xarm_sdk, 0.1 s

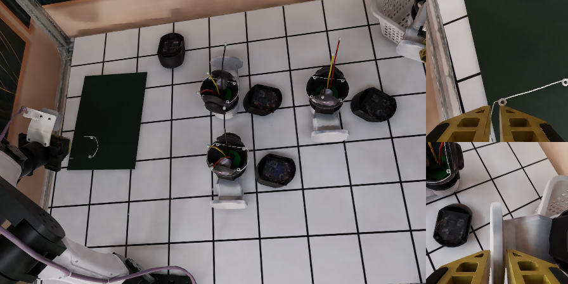R 451 -241 185, 40 53 -75, 90 -37 22, 11. L 315 542 70, 64 -4 -77, -23 -96 -14, 4. Camera -10 -20 877, 36 22 -91, 8 -98 -20
right.set_servo_cartesian([450.9, -241.5, 185.5, 163.3, -38.8, 78.4])
right.set_gripper_position(102)
left.set_servo_cartesian([315.3, 541.6, 70.1, -169.8, -38.5, -19.8])
left.set_gripper_position(37)

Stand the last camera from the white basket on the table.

right.set_servo_cartesian([407.9, -220.6, 191.7, 165.0, -39.0, 83.3])
right.set_gripper_position(0)
left.set_servo_cartesian([315.4, 541.4, 70.2, -169.9, -38.5, -19.8])
left.set_gripper_position(0)
